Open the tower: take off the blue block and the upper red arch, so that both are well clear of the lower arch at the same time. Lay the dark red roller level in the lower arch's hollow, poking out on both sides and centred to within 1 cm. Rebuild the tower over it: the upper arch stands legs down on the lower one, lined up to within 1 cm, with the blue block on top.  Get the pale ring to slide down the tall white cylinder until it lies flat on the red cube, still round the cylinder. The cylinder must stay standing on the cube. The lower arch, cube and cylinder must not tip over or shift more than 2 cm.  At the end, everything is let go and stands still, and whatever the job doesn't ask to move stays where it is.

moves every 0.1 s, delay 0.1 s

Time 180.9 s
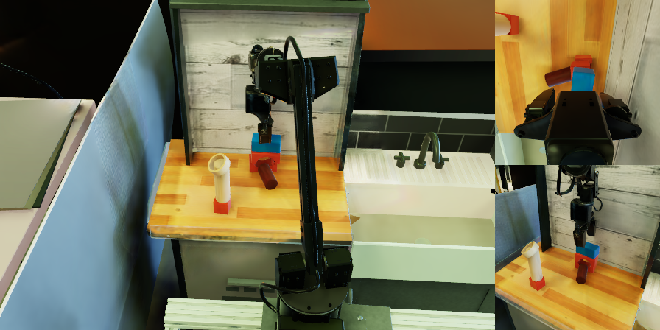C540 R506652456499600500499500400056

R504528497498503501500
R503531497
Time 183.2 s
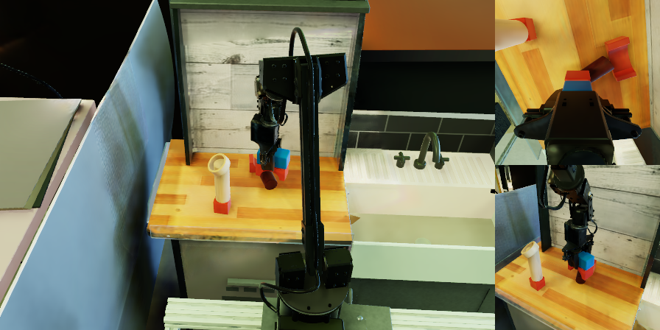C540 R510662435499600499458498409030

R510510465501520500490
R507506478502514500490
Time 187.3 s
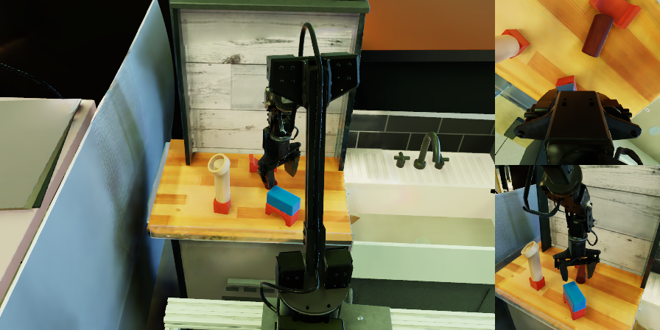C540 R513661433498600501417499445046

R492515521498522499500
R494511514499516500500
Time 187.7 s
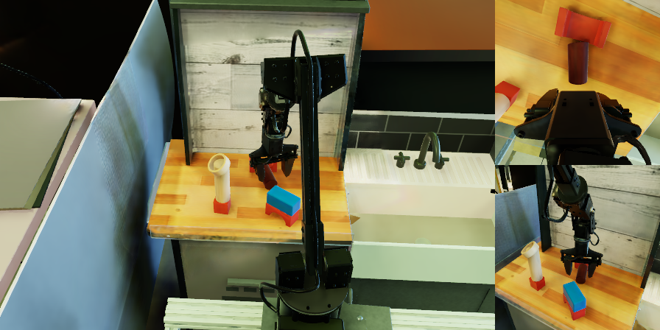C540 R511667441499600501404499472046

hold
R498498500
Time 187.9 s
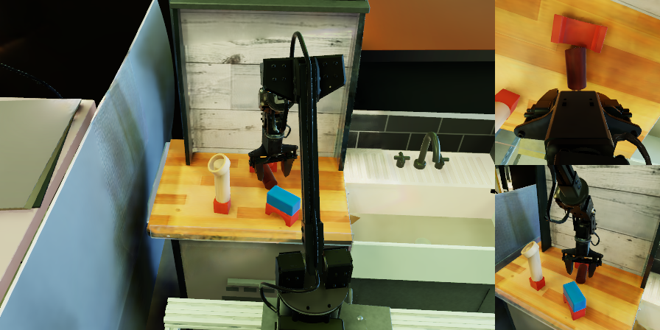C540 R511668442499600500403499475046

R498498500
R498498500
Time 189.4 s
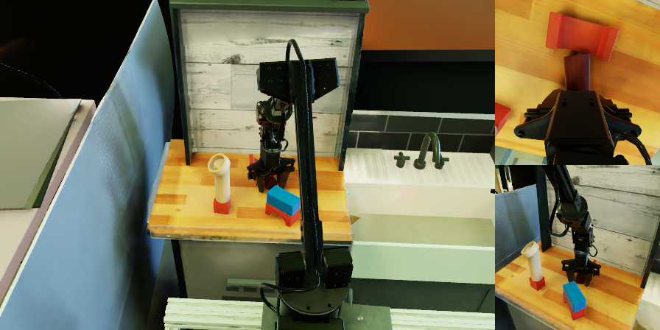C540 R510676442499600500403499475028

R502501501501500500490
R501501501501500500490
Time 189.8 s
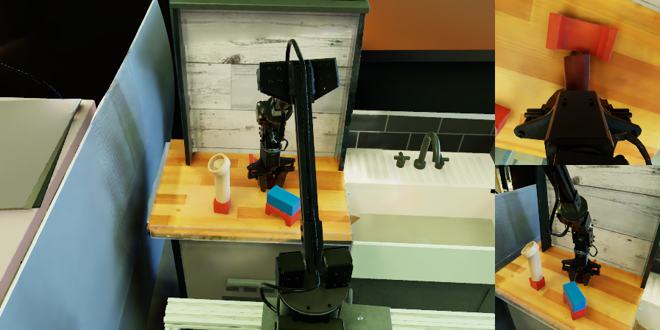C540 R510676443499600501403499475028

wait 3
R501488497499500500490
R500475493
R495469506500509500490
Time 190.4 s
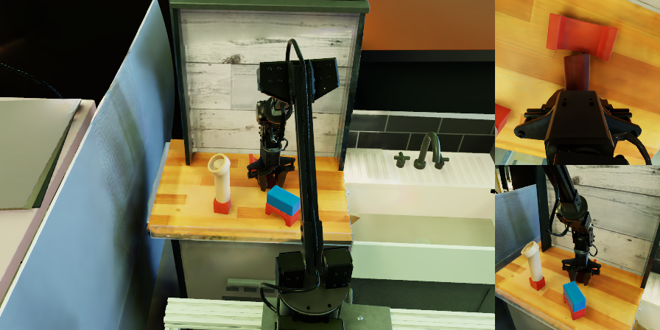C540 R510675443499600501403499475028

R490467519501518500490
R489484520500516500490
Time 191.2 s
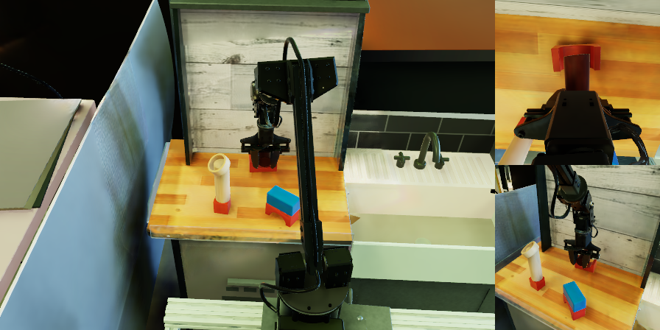C540 R507667450499600501400499499028

R498499498
R498499499
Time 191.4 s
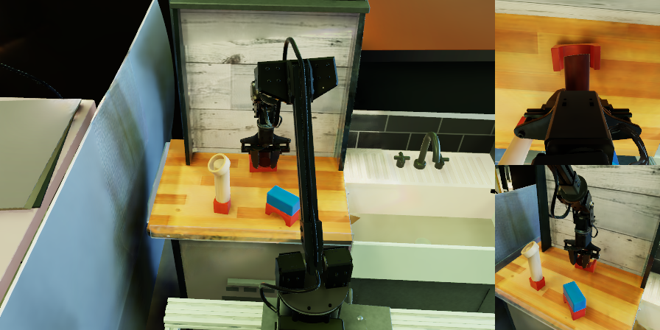C540 R507667449499600500400499499028

hold
hold
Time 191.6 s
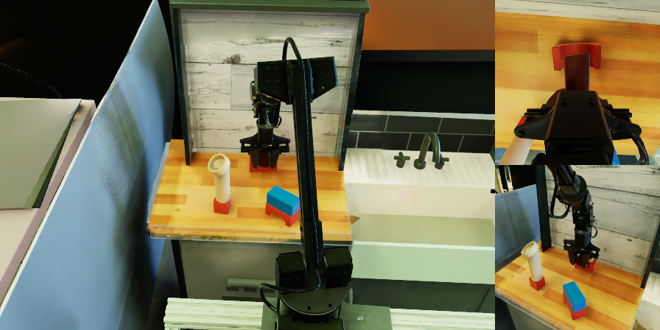C540 R507667449499600500400499499028

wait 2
R500506504501498500490
R502513509502497500490
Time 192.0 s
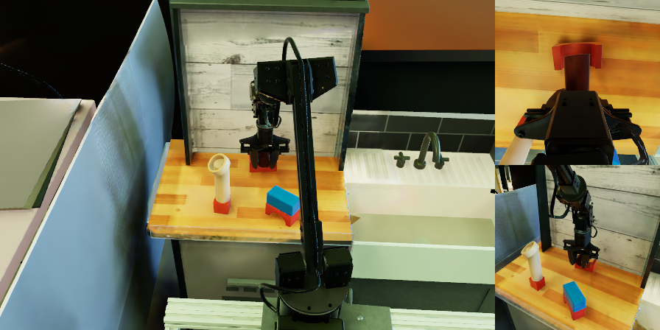C540 R507667449499600500400499499028

R502516509
R502515507
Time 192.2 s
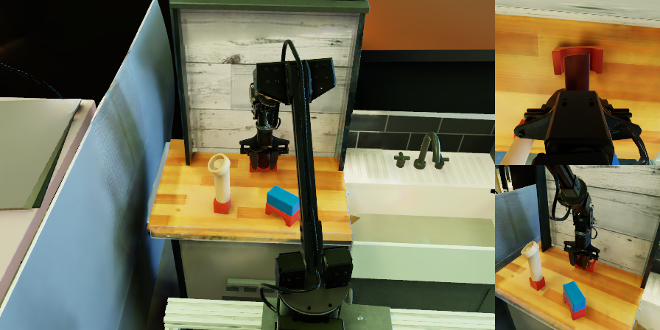C540 R507669450499600500400499498028

R502511506
R503509505
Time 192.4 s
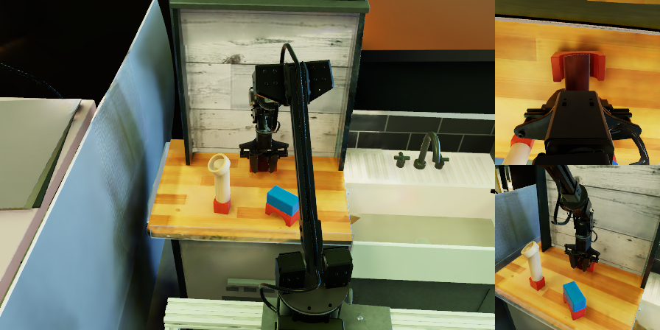C540 R507672451499600499400499498028

R503506504501499500522
R503502504501499500522
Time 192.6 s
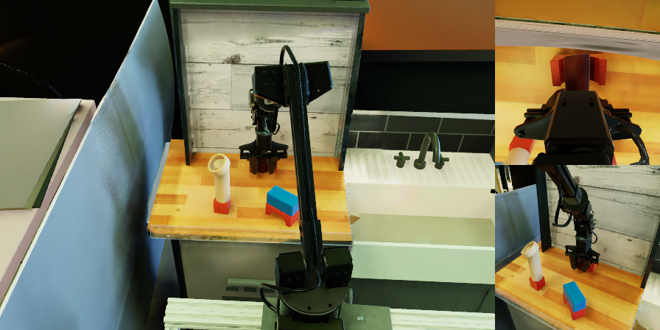C540 R506673452499600499400499497030

R502501502501499500515
R502501501
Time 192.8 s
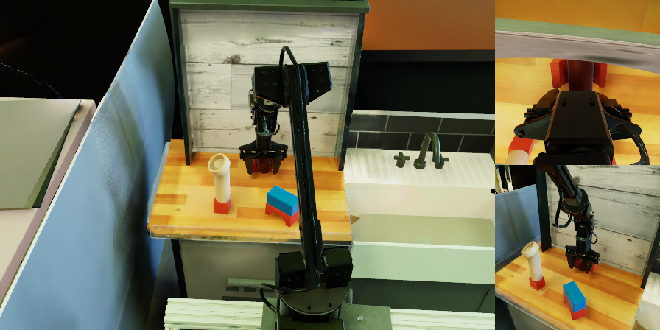C540 R506674452499600500400499497045

R503501501
R502501501
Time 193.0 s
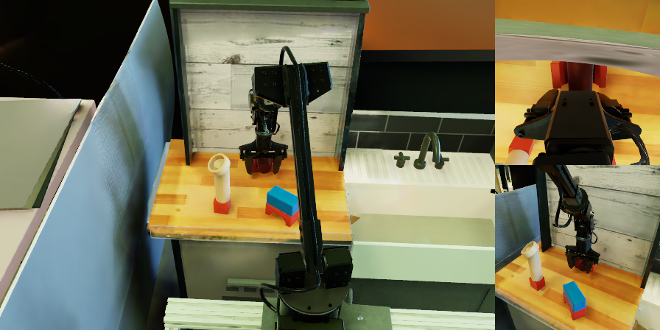C540 R506673452499600500400499497046

hold
hold
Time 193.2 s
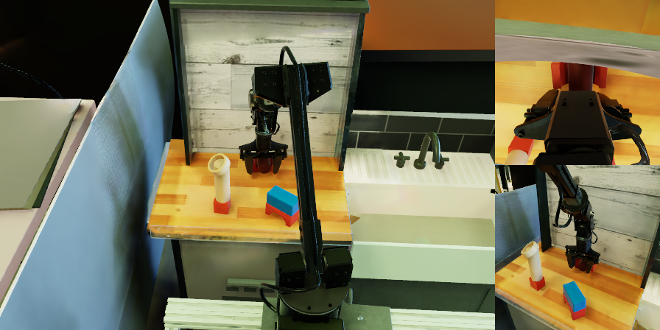C540 R506674452499600500400499496046

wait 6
R500489500
R501478500
R503468493499497500500
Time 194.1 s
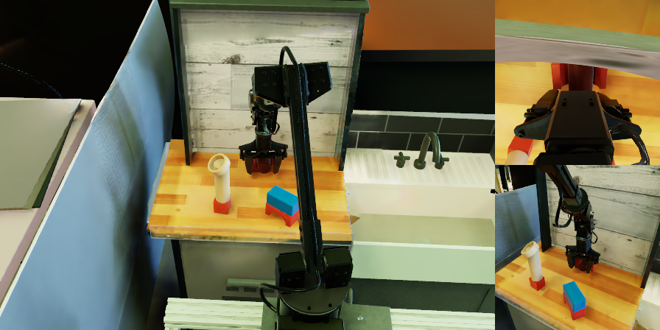C540 R506673453499600500400499496046

R505459487499493500500
R509468474501480500500
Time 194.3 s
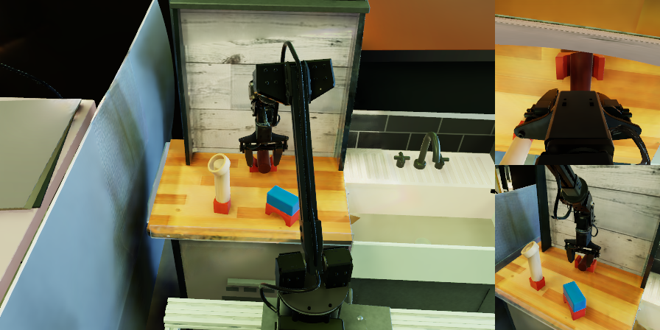C540 R506666451499600500400499491046

R514480462503468500500
R517490457502467500500
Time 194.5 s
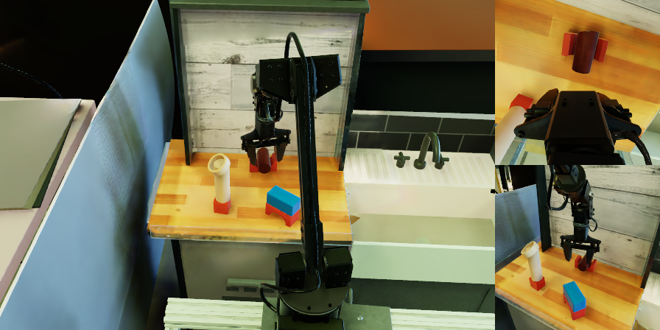C540 R508661444499600499404499471046

R516494457501468500500
R513497463501473500500
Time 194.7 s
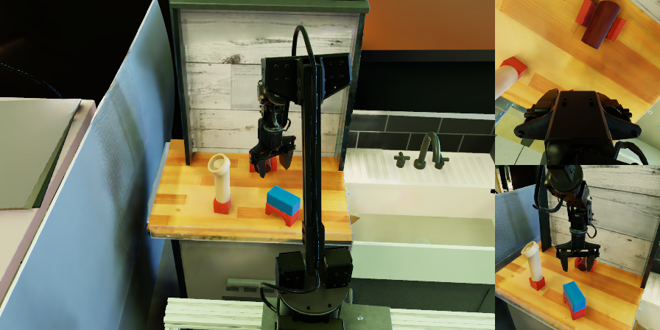C540 R511660435499600500415499447046

R511497469501478500500
R508498479501486500500
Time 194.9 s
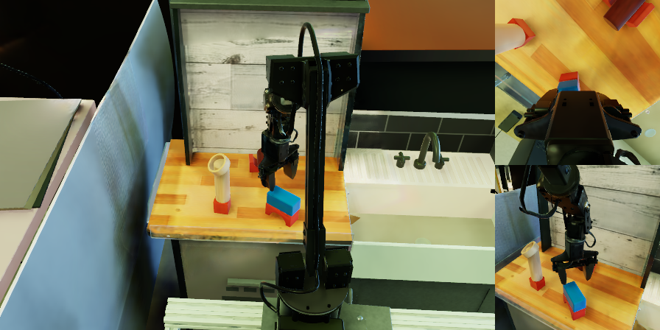C540 R513660428499600499428499430046

R506498486501492500500
R504498494501496500500
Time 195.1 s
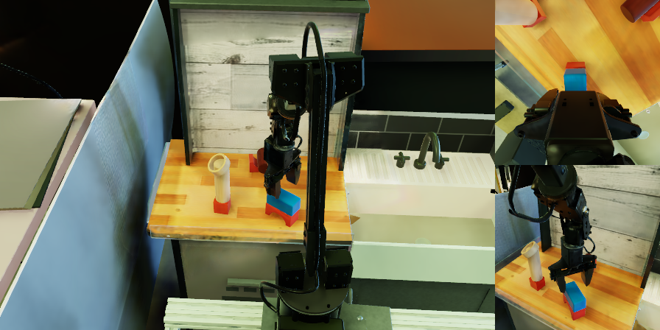C540 R514660423499600500437499422046

R502498497
R502498500
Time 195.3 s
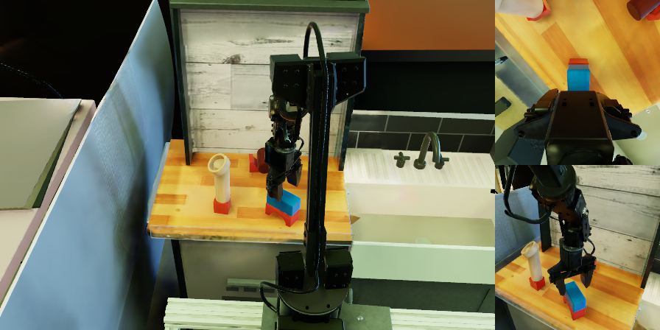C540 R515660422499600500437499422046

R502498500
R501498500
R501498500
hold
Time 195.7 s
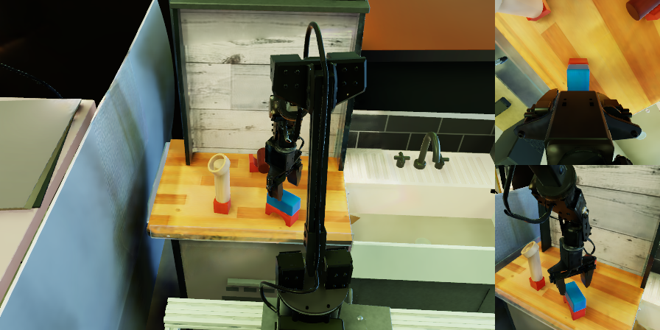C540 R515660422499600500437499422046

hold
hold
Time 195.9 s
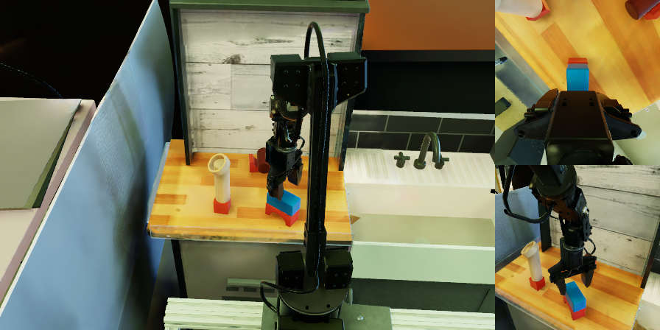C540 R515660422499600500437499422046

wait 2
R499511499
R499521498498499500500
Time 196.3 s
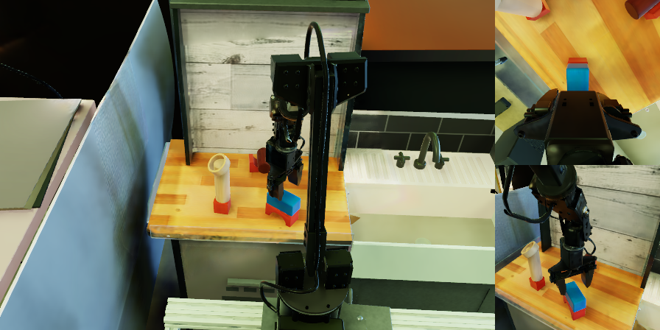C540 R515660423499600503437501422046

R499528497
R498532497
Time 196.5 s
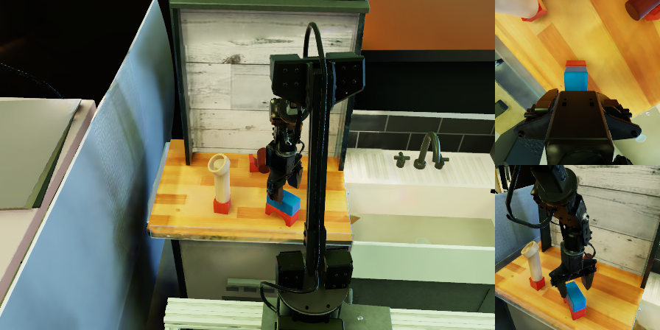C540 R515664423499600502437501422046

R498525497
R499517496
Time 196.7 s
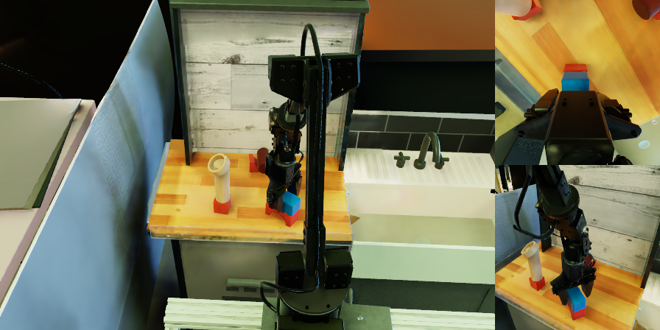C540 R515669423499600501437500422046

R499509498499500500471
R499504498499500500471
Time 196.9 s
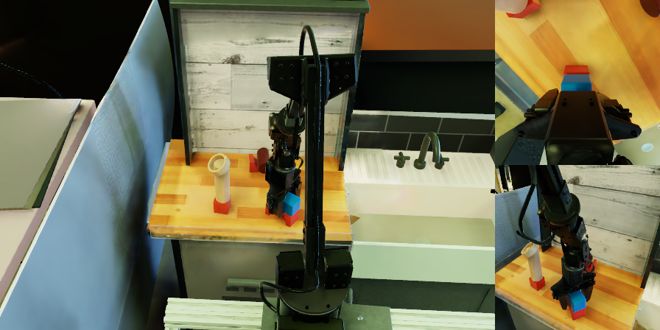C540 R515672423499600500437500422041

R499502499500500500482
R499502499500500500489
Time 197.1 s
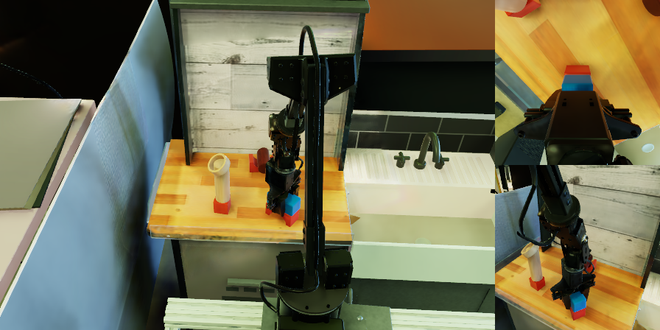C540 R515672422499600500437500422030

R498502499499500501489
R498502499499500501488
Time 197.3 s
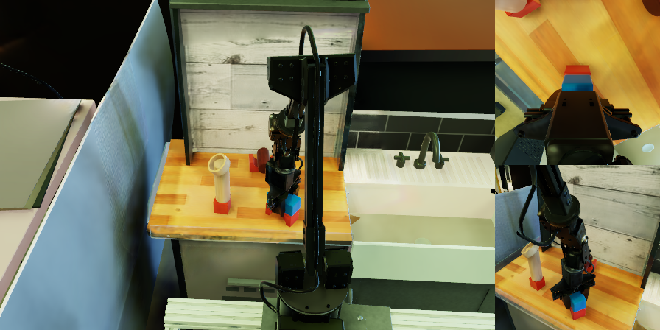C540 R515672422499600500437500422030

R499502499
hold
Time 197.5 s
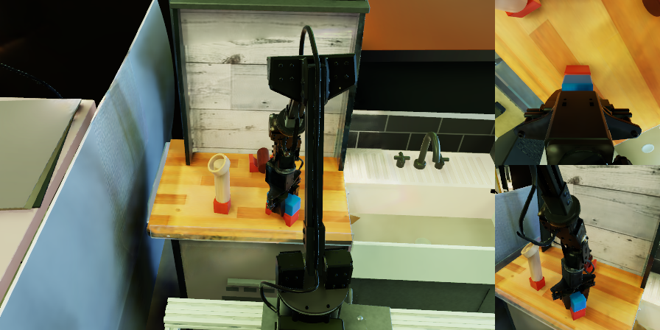C540 R515672422499600500437500422030

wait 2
R500490500
R500478501
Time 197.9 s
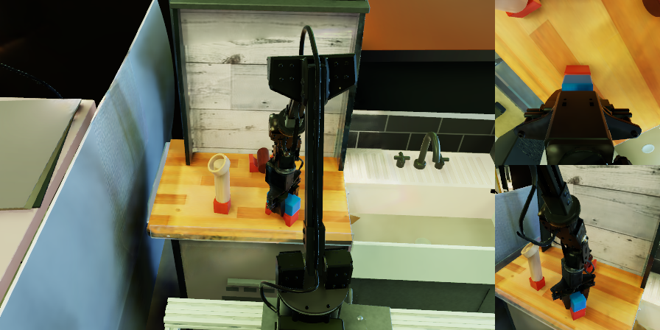C540 R515672422499600500437499422030

R499464507502496499490
R496454516505492499490
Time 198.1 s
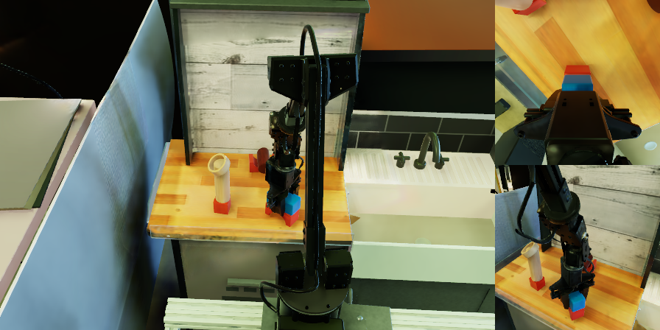C540 R515667421498600497437496422030

R492467536506481499490
R489483551507472498490
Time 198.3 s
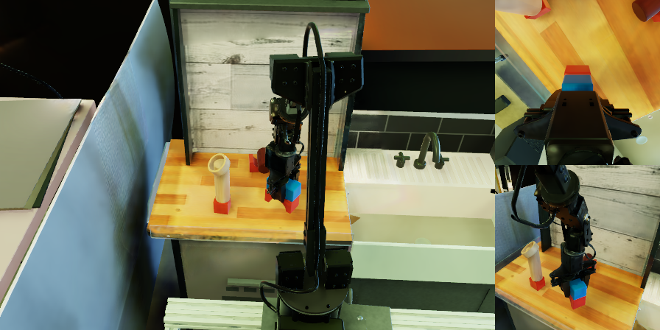C540 R515661425498600500443499418030

R486493555506470497490
R485498552504469497490
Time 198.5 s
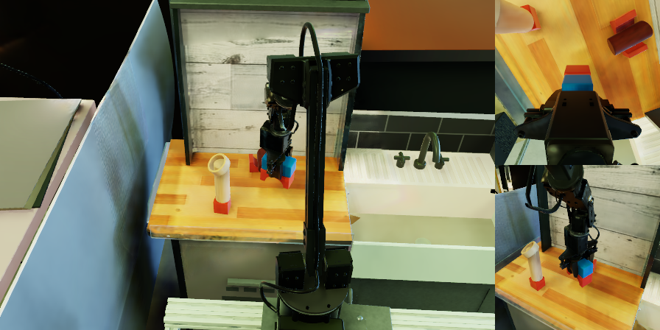C540 R512659439499600506467505406030

R487497546504474498490
R489497539504478498490
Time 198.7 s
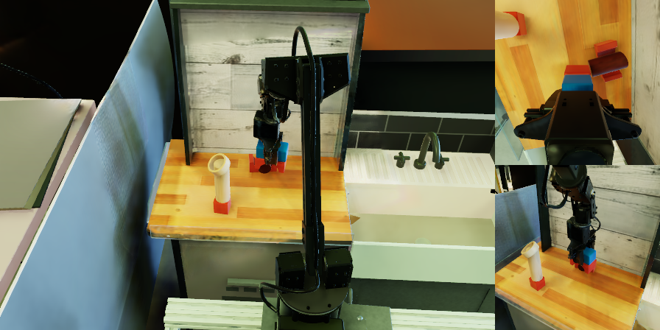C540 R509659449498600509486508401030

R491496528503485499490
R493496518502490499490
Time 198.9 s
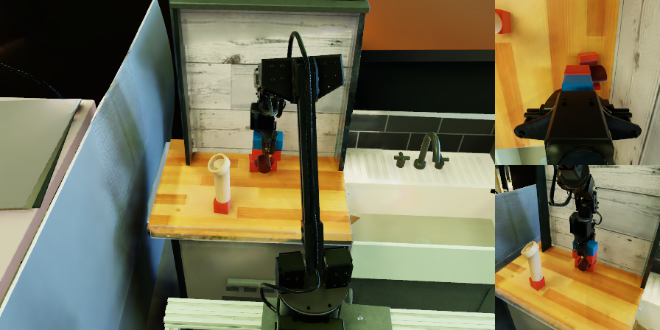C540 R508659454498599510496510401030

R496496509501494499490
R497495504
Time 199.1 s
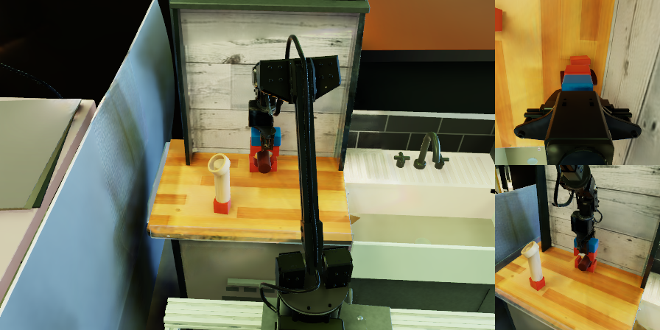C540 R507659456498599511501511401030

R498494501
R498494501
